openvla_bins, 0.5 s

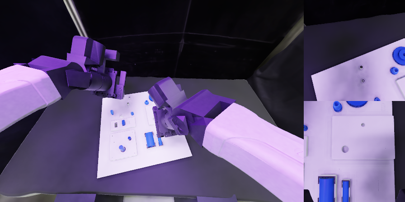R 55 117 413, -9 20 98, 98 -16 12, 38. L -158 -27 458, 10 -8 99, 98 17 -9, 73. Camera 510, 0 -57 -82

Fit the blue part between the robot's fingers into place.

175 113 101 123 128 122 255 177 122 155 120 140 149 252
